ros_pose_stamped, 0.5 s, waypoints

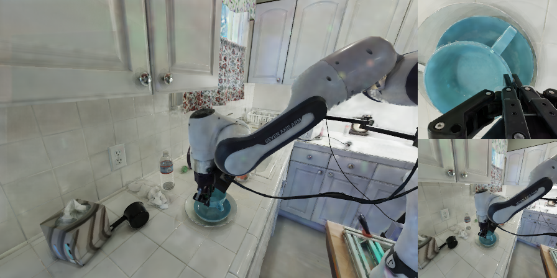R 611 87 101, 1 -17 -99, 8 98 -17, 4. Camera 409 541 529, 39 -86 -34, -91 -42 4
pose: {position: {x: 0.6112, y: 0.0872, z: 0.1009}, orientation: {x: 0.039, y: 0.996, z: -0.084, w: 0.007}}
gripper: {position: 0.0042}

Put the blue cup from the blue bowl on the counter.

pose: {position: {x: 0.6155, y: 0.0962, z: 0.1233}, orientation: {x: 0.043, y: 0.996, z: -0.077, w: -0.009}}
gripper: {position: 0.0004}
